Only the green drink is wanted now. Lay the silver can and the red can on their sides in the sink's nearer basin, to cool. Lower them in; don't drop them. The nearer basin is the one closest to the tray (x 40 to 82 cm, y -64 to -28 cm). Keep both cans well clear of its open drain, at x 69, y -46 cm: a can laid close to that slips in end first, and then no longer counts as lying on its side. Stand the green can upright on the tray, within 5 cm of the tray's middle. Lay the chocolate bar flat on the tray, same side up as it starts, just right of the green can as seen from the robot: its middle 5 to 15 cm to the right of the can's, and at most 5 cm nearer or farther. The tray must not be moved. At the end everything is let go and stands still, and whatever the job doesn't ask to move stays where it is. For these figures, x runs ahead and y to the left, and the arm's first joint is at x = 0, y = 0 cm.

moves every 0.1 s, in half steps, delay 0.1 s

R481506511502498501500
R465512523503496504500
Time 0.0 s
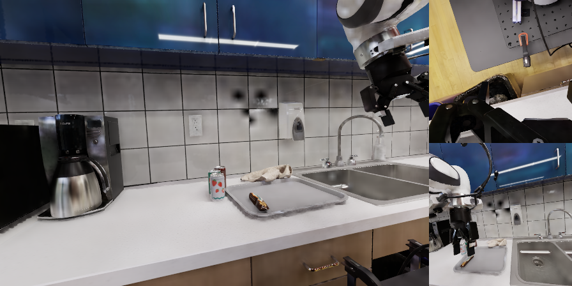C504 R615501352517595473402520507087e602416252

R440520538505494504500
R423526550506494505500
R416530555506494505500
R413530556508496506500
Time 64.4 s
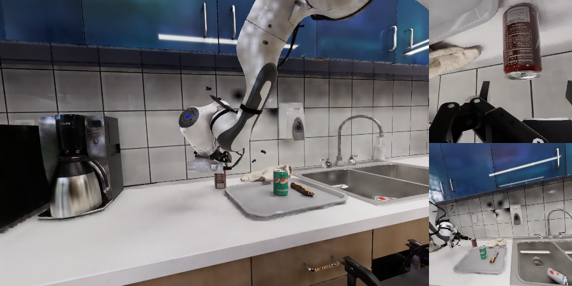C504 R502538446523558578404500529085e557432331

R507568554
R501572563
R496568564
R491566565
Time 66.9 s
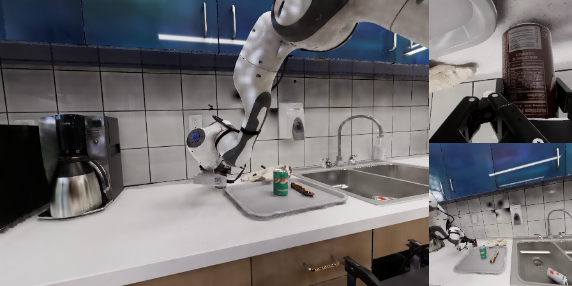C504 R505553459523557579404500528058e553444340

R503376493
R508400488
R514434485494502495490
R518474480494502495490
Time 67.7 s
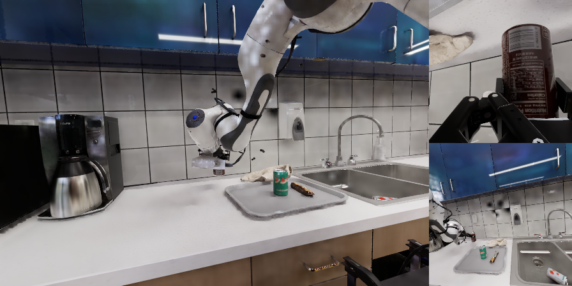C504 R504537459522557579404498528058e557437336

R505494494
R504494495
R503496499
hold
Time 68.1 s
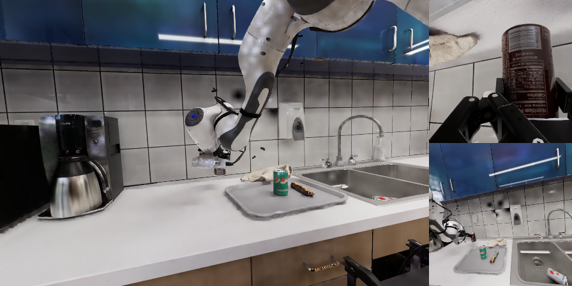C504 R505537458523557578404500528058e558436336

hold
hold
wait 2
R520496500496496498490
R542490500493494497490
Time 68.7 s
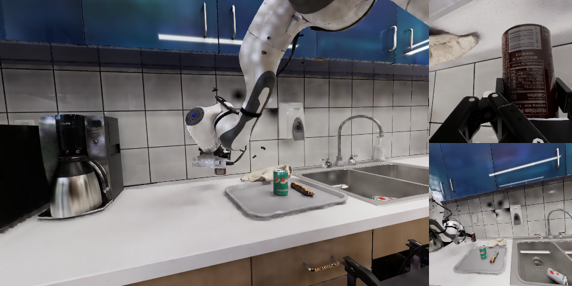C504 R505537458524558578404501528058e559435336

R567484499486490496490
R584480496482486496490
R593476491479484497490
R599476487478484496490
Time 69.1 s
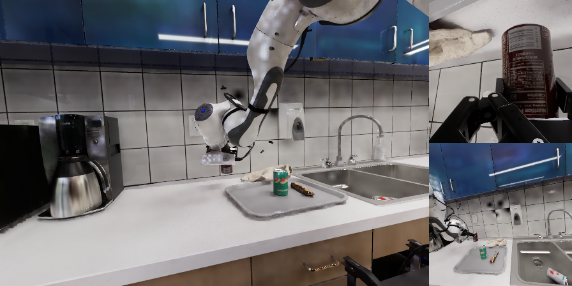C504 R514535459523561576403506525058e563432336

R594478485478484496490
R591480481478482494490
R588484482478482494490
R586486483478482496490
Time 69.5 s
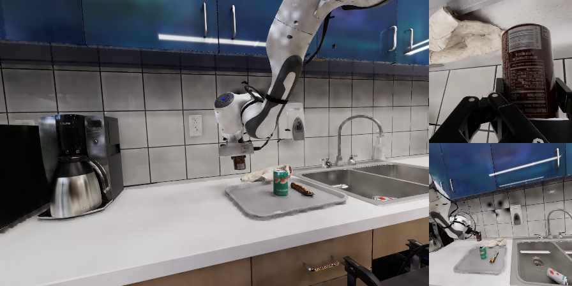C504 R530532458521568570402512518058e572426334

R589486485478482496490
R591486486479482497490
R588486487479482497490
R586488486479482497490
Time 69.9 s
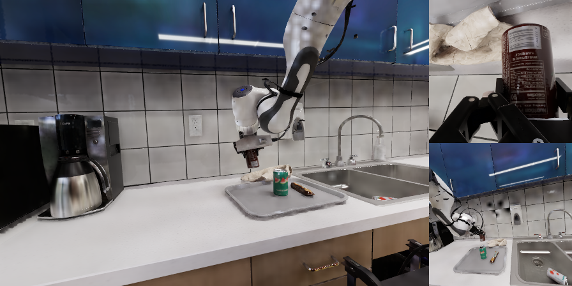C504 R544531457519575563402518509058e580421332

R586490488479480497490
R583490488480480495490
R587492490480480495490
R587492490480482495490
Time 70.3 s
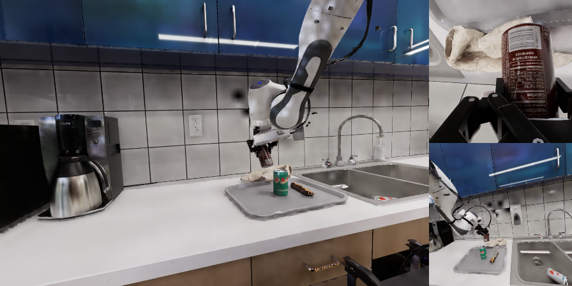C504 R560530455518582554403523498058e587418330

R584494491479482497490
R585496494479482497490
R588498495480480495490
R588500495481482493490
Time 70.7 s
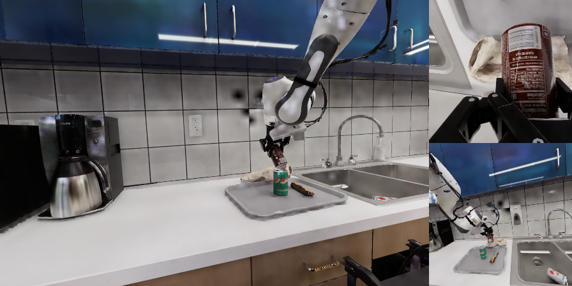C504 R572531453516587546404525488058e592417329

R591502495479482492490
R592504493479482492490
R588504495479484492490
R592508497477484492490
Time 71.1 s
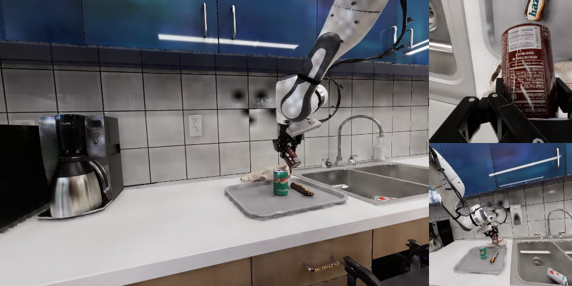C504 R586533451516592537407526475058e596416328

R591510499477484492490
R589510504479484492490
R590514512479484492490
R591520514479484492490
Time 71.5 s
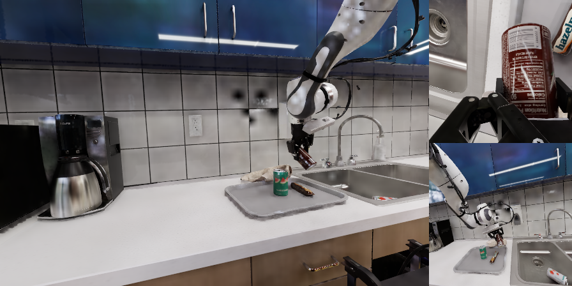C504 R600535447518595526411527464058e600417329

R588526520479484492490
R589534522481486493490
R590538525481486493490
R588540524483488494490
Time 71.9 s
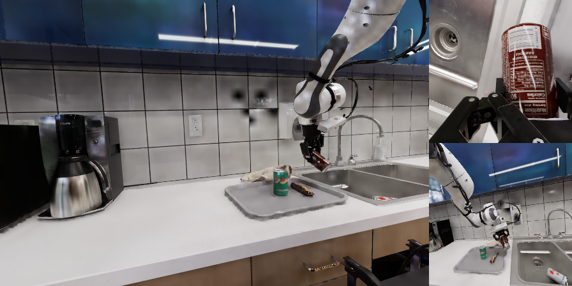C504 R613538445520597517416526453058e603418331

R590542525482488491490
R592544526482488491490
R592544526482488491490
R596548526483488490490
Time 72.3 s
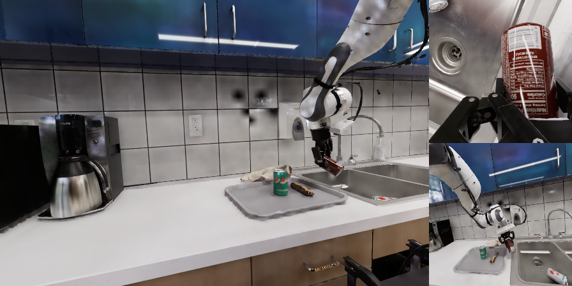C504 R625544443522597507420523444058e607421335

R600552523481486489490
R600554523482486487490
R602558524482486487490
R602560524482486487490
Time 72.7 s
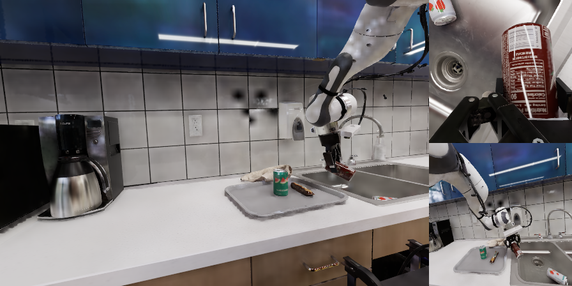C504 R637551441525597499426518436058e610426341

R600560523480486486490
R599564520481484484490
R598568522481484484490
R596568521481484484490
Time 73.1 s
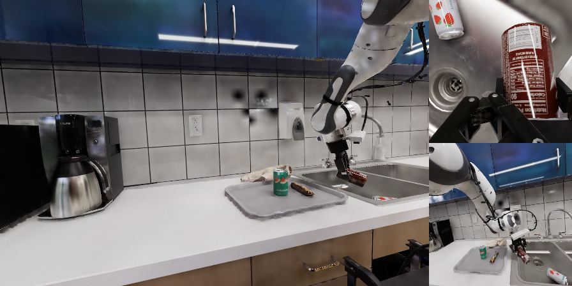C504 R648559440529595490432513428058e614432347

R594570520479484483490
R594572520479484483490
R593576520479484483490
R591580519479484483490
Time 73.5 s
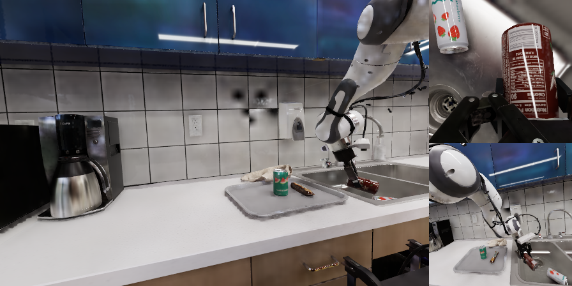C504 R658568438534592482439507421058e617440353

R589582518479484483490
R584582518481484484490
R568562521487488485490
R552560525491490487490
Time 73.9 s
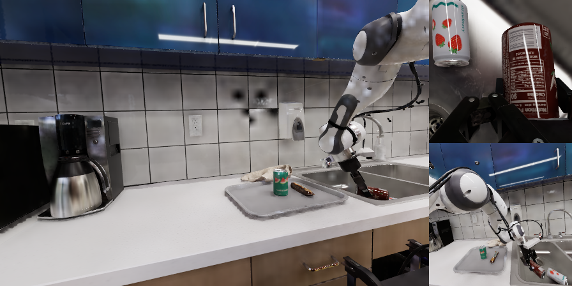C504 R668580436540588474446500416058e619450359

R541554526494492488490
R535552525495494487490
R532546522497496488490
R527540522499496488490
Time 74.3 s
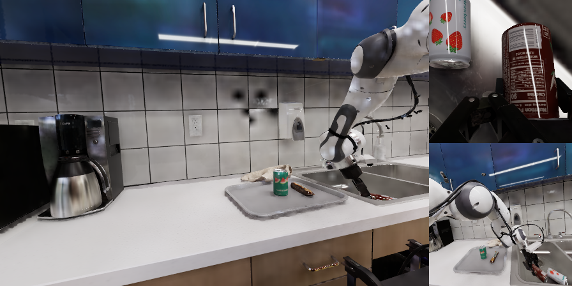C504 R670586436541587473448498415058e620456362

R525534521501498489490
R523530522501498489490
R522528524502498487490
R520528523502498487490
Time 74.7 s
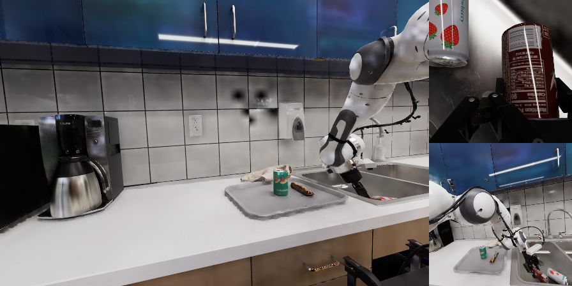C504 R670590436541587472448496414058e620460363

R518528522502498487490
R518526522503498488490
R521520521503498488490
R523514522503498488490
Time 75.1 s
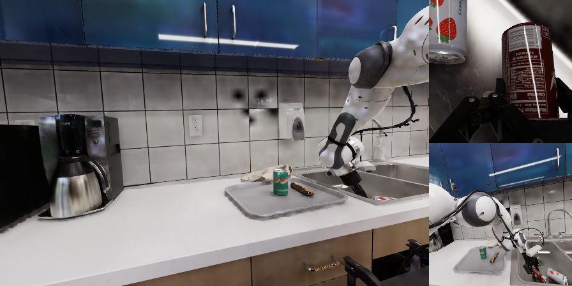C504 R669593436541586471449496414058e620462364

R523510522503500488490
R523510522503500488490
R521510521503500488490
R522510519503500488490
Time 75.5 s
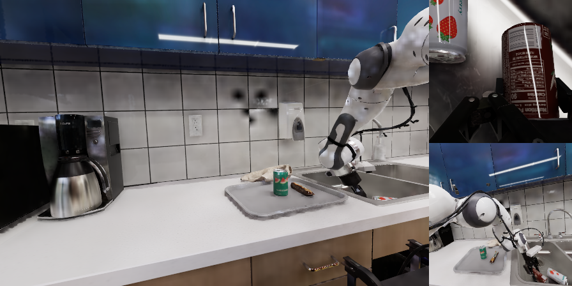C504 R670594437541586471449496414058e620463364

R518510518503500488522
R512508512503500493522
R505504509503500495522
R500502504503502499514
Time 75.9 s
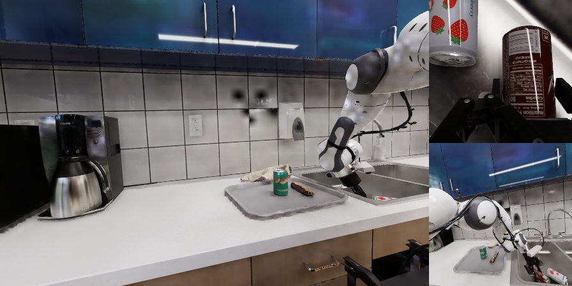C504 R672594439546585472450499414069e619465365

R498504499502502501505
R498504495
R498504495
R498504495
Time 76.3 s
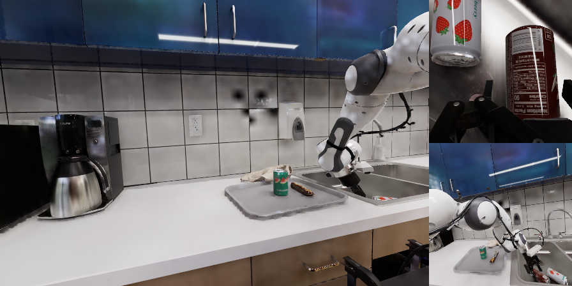C504 R673595439546584473449500414079e619465365

R497502496
R497502496
R499502497
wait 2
R497502496
R496502498
R495502497
R495500497
R496500498
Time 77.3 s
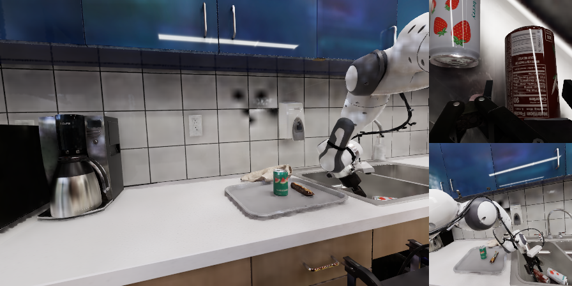C504 R673595439546585473449500414079e619466365

R496498500
R496496500
R498496499
R498496499
R500496500
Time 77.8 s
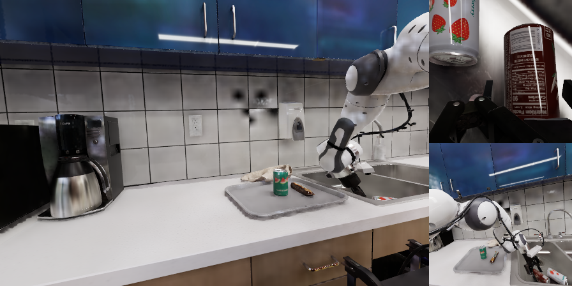C504 R672595439545585473449500414079e619465365

R498496499
R500496500
R500496500
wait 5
R493480501
R487460505
R478424509
R470396512
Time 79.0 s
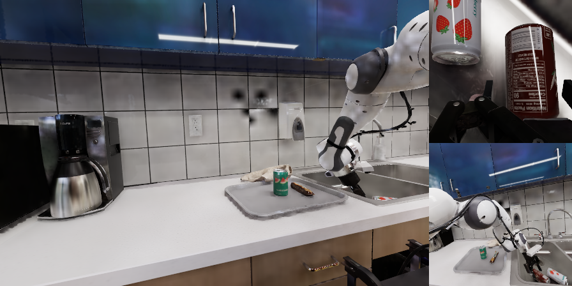C504 R672593440545585474449501414079e619464365

R463374513
R459366512
R455364510
R456368508495498497500
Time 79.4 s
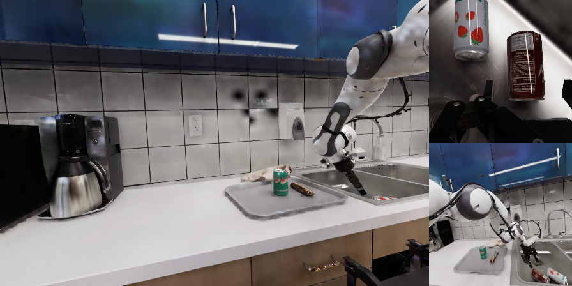C504 R666573445545586474449501414079e617454361

R458370509495498497500
R460372510
R471412504
R484450501
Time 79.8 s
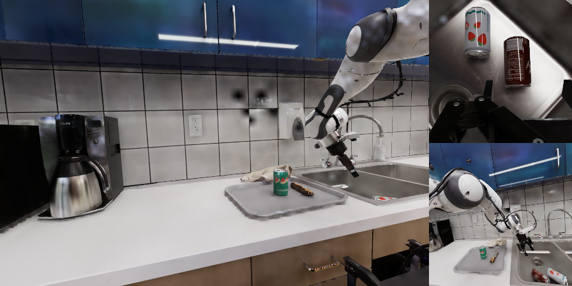C504 R661557447545586474449501414079e614446358

R495482497
R500502496
R502506496
R501504498
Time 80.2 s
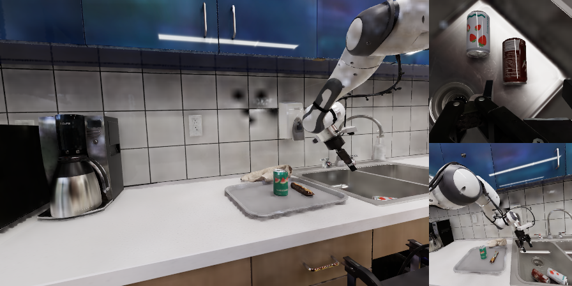C504 R659552447545585474449501414079e612443357

hold
hold
R502502505
R504502506
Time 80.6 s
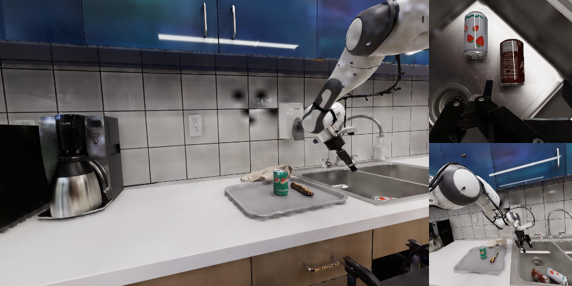C504 R659552446545585473449500414079e612443357

R504502506
R504500506
R504500506
R502498505
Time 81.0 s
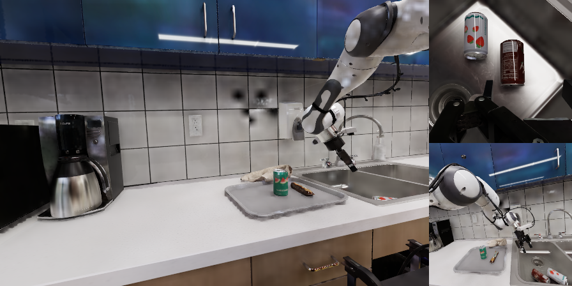C504 R659552446546585473449500414079e612444357

R501500503
hold
hold
hold
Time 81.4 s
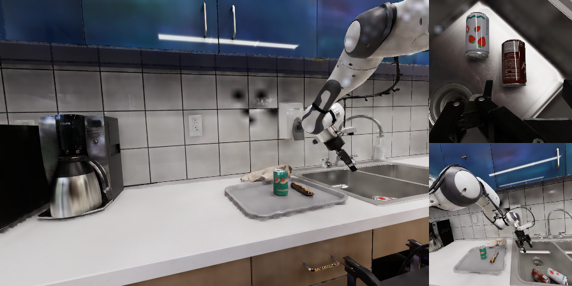C504 R660552447546585473449500414079e612444357

hold
hold
hold
hold
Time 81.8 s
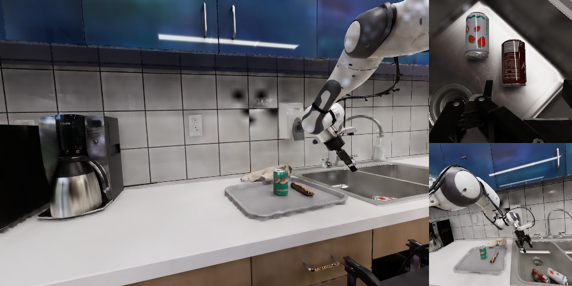C504 R660552447546585473449500414079e612444357

hold
hold
hold
hold
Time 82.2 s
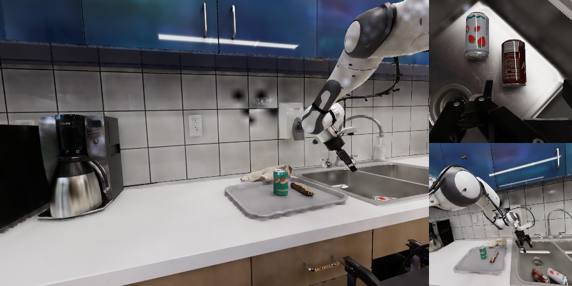C504 R660552447546585473449500414079e612444357

hold
hold
hold
hold
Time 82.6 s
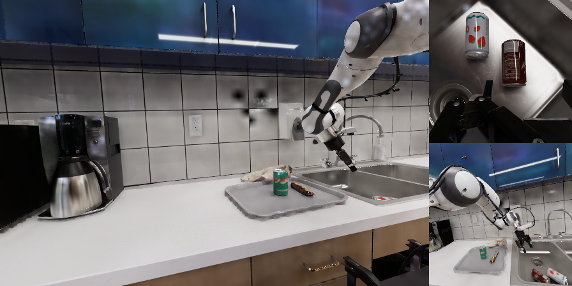C504 R660552447546585473449500414079e612444357

done
